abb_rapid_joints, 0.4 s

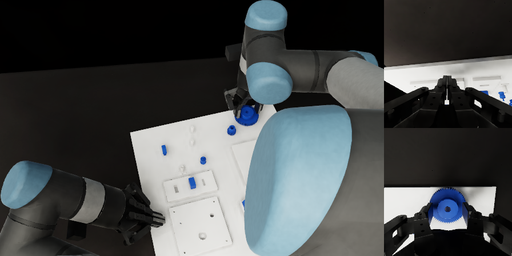R joints -184 -51 85 -123 -90 -18, 700 -162 38, 0 0 -100, 24 -97 0, 45. L joints -203 -65 139 -185 -127 -124, 418 61 34, 5 -67 -74, 100 7 0, 1. Camera 153 -10 755, 57 -1 -82, -2 -100 0
T_ROB_R: MoveAbsJ [-183.9,-51.1,84.8,-123.5,-90.3,-17.9], vmax, fine, tool0;
T_ROB_R: g_MoveTo 45.2;
T_ROB_L: MoveAbsJ [-202.8,-65.2,138.5,-185.4,-126.8,-123.8], vmax, fine, tool0;
T_ROB_L: g_MoveTo 1.4;

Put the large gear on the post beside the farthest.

T_ROB_R: g_MoveTo 5.3;
T_ROB_L: g_MoveTo 0.4;
